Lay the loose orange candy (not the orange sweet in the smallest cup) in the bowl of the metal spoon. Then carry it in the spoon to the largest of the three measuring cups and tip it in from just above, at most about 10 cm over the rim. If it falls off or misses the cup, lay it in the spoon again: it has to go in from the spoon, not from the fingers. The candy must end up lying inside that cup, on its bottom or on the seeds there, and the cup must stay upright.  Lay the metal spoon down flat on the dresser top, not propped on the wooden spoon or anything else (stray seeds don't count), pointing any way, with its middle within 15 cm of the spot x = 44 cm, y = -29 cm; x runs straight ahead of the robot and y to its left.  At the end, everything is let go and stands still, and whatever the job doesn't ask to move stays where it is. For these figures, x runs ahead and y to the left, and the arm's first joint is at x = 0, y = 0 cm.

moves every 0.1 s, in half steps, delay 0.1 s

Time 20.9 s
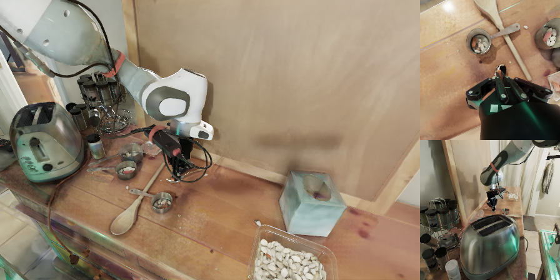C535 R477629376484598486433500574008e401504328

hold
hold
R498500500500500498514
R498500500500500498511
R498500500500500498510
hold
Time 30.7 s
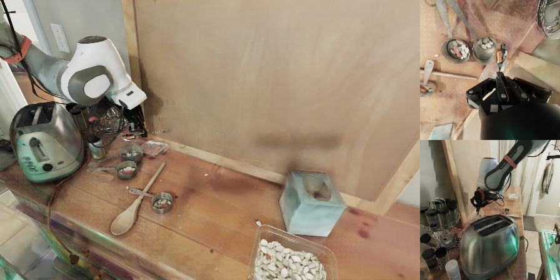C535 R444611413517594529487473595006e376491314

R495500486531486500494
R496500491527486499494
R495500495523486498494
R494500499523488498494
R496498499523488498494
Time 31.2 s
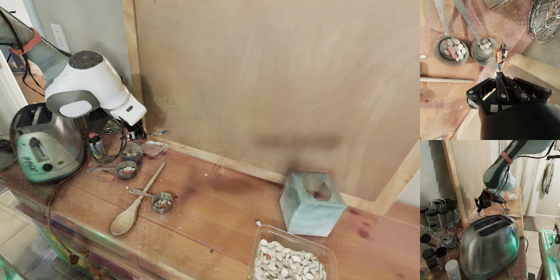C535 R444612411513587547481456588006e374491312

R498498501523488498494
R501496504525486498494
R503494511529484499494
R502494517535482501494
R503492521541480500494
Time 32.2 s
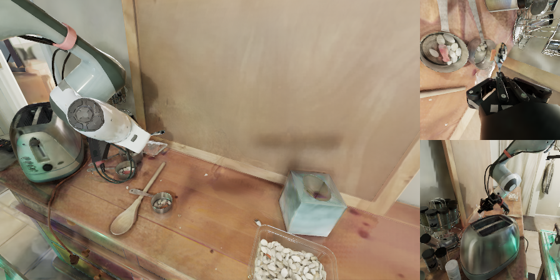C535 R442612411502565576472427563006e376491311

R503502511511496497494
R503500511507496498494
R503500511507498498494
R504500509507498498494
R506502508
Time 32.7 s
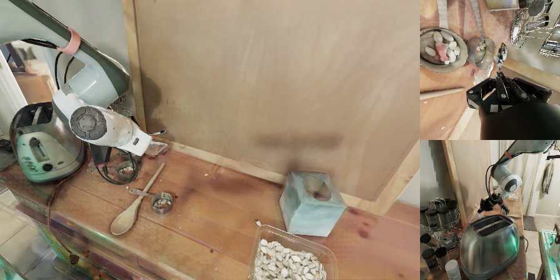C535 R442612412501562578470425560006e377491311

R507502506
R505502505
R502500507
R500498506
R500498506
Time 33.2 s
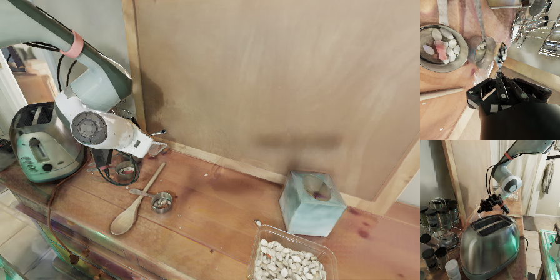C535 R443613412501561579470425558006e378491312

hold
hold
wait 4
R506496491494500500494
R512492485489502501494
R532482465475504502494
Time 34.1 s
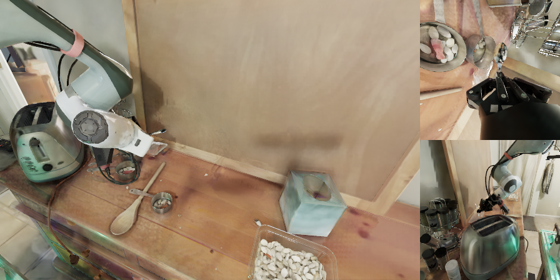C535 R443612412501561579469425559006e378491312

R546470450464506503494
R557464438458510504494
R563460433456512503494
R569470425455514505494
R574480420453514505494
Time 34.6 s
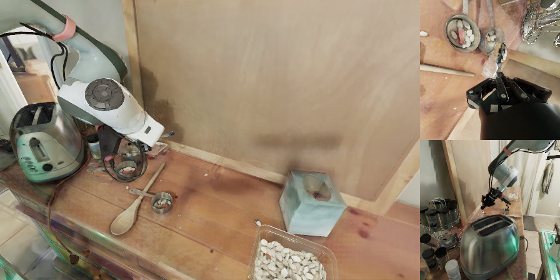C535 R454609402502580560472443577006e378491309

R590502406448516509494
R601520398443516514494
R608542394438516517494
R616558394435516518494
R611572407438514517494
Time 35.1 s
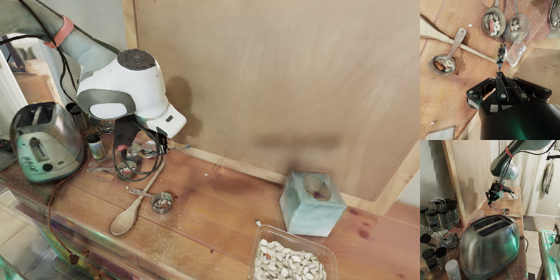C535 R471611384500596530481471594006e383493311

R603578419442512516494
R583578441451510512494
R565576455460508510494
R545562470471506507494
R528550478481504503494
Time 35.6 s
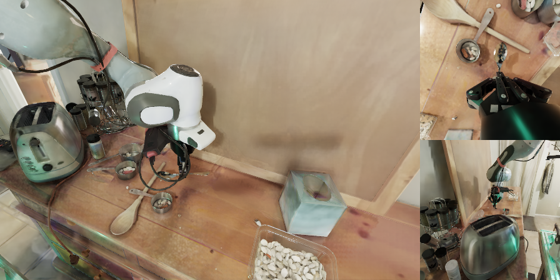C535 R485626373493600505486494599006e395500323

R517532482485504502494
R510518484489504501494
R510508486492504500494
R507502487494502499494
R507498489494502499494
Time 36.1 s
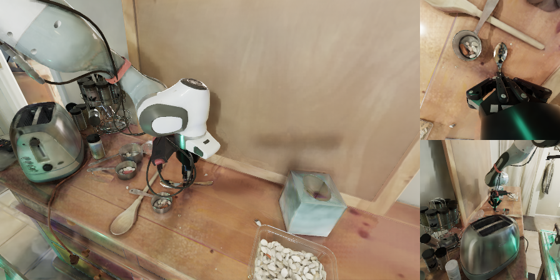C535 R486632372492600501486498599006e400504328

R507496489494502499494
R507494489494502499494
R507494489494502499494
R505494489494502499494
R505494489494502499494
R504494491494502499494
R504496493
R499496496
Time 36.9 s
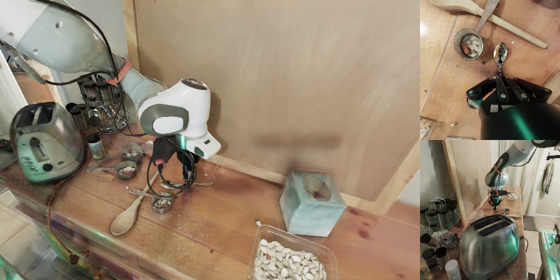C535 R487632371493600499487500599006e400504328

R497498497
R496498501
R496500501
hold
hold
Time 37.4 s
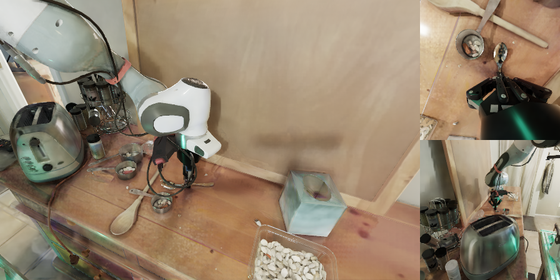C535 R487632371493600498487501599006e400504328

hold
hold
hold
R500500500500500500520
R500500500500500500520
R500500500500500500519
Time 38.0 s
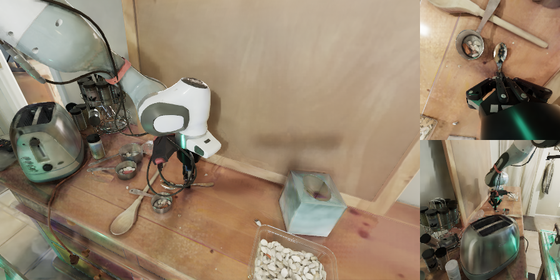C535 R487632371493600498487501599016e399504328

R500500500500500500509
hold
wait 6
R500492500
R500482500
R499456496500500500518
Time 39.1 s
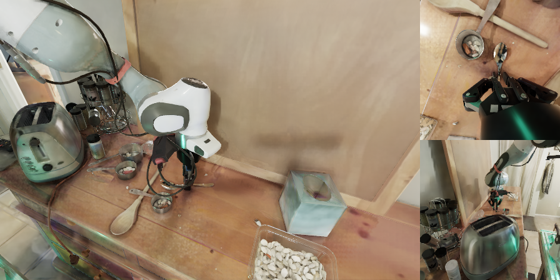C535 R487632371493600498487501599025e399503327

R498432491502500500518
R497404472502502500521
R495384455502502499511
R495386441
R490398433
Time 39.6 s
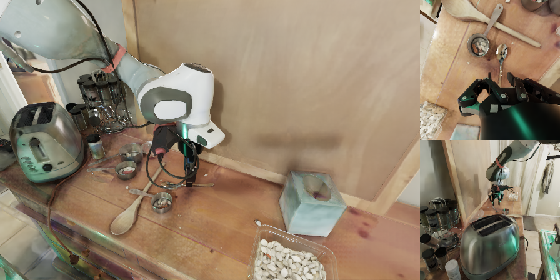C535 R489618366493600497488502599049e396500322

R487422439
R483442444
R482464458
R481478468
R482488481504496501500
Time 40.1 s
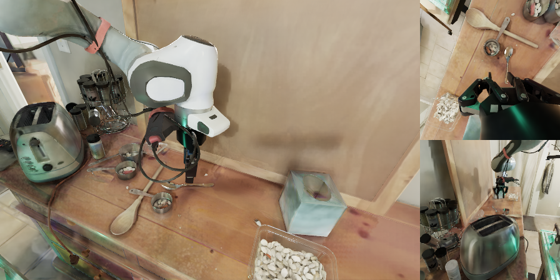C535 R490606357493600497490502599049e391496315

R484494490504494501500
R485498492504494501500
R487498495504494501500
R487498495504494501500
R487496495504494501500
R489496495504496501500
R491496496
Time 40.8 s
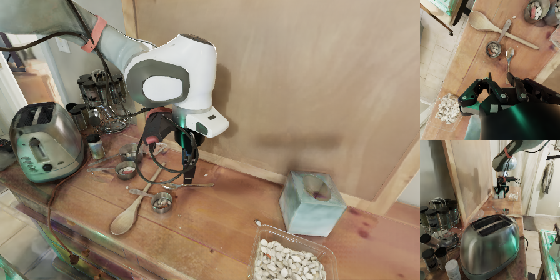C535 R488606355493600498489501599049e390495313

R494498500
R497500503
R500502506
R503502505
R505502503
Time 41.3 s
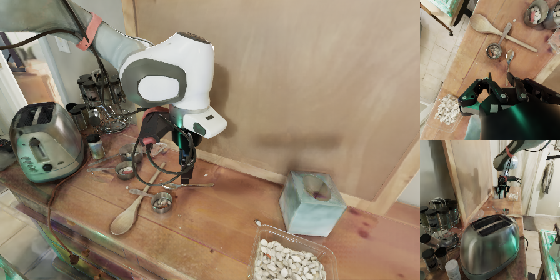C535 R487605355492600499487500599049e389494312

R506502501
R506502501
R506502501
R505502503
R505502503
R505502503
R505502503
R503502503
R503504503
R501504502
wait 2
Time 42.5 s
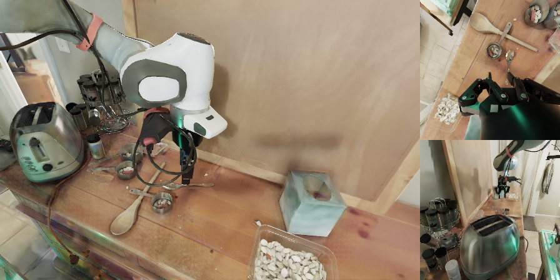C535 R487606355493600499488500599049e389494312

hold
hold
hold
hold
hold
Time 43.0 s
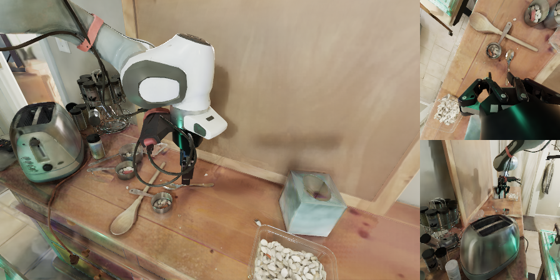C535 R487606355493600499488500599049e389494312

done
